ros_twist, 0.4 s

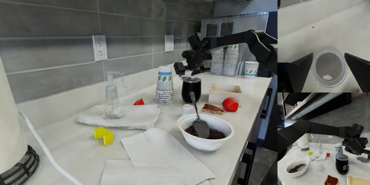R 601 -211 103, 67 -28 -69, -39 -92 0, 71. Camera 59 535 302, 76 -58 -31, -61 -79 -3

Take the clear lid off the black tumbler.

twist: {linear: {x: 0.034, y: -0.019, z: -0.144}, angular: {x: 0.03, y: 0.00, z: 0.28}}
gripper: {position: 0.068}
